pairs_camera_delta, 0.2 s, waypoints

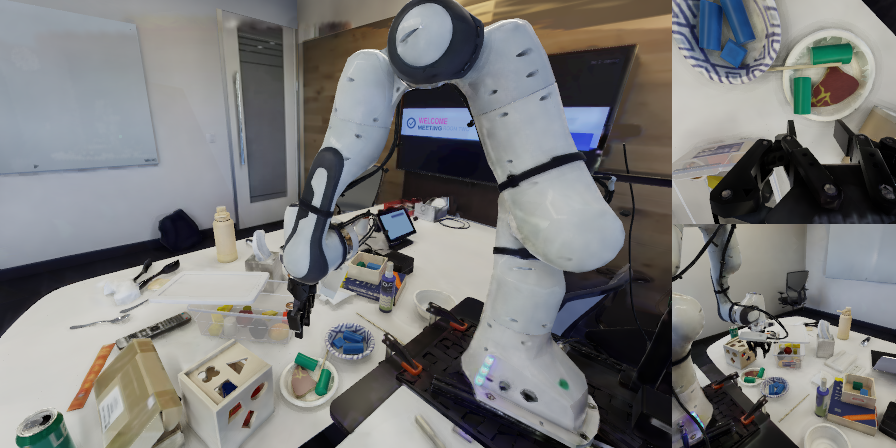R -88 276 771, -3 94 33, -26 32 -91, 46. Camera 658, 3 -94 -34

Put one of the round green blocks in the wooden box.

position x=-1 y=+10 z=+5 rotation rx=+0.1 ry=-0.2 rz=+0.0 grip=-1
